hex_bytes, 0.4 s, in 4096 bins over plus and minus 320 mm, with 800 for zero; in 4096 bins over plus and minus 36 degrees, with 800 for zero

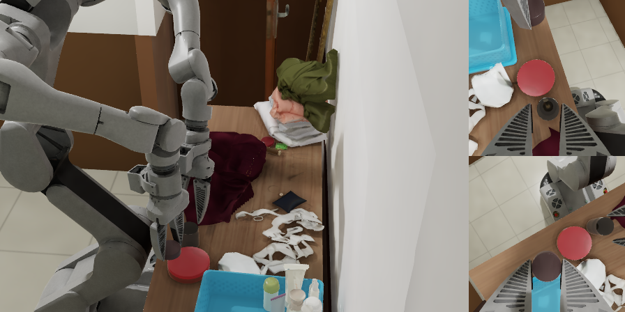R -155 1102 1143, 0 100 0, 56 0 83, 54. L -120 1153 1317, -10 95 -30, -94 1 35, 54. Camera 1261, 0 59 81, 100 0 0

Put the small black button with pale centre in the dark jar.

800800800800800800AA18018007FF8008008008A4
